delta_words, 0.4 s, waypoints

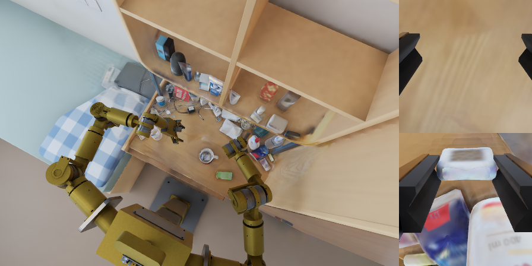R 287 1439 178, 21 98 -1, -24 6 97, 38. L -92 1368 275, 34 94 -3, -11 0 -99, 69. Camera 1500, 1 98 20, 100 -1 0

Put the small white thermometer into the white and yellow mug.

R left 70 up 60 near 10 tipleft 6 close 10 L down 1 tipaway 0 open 1
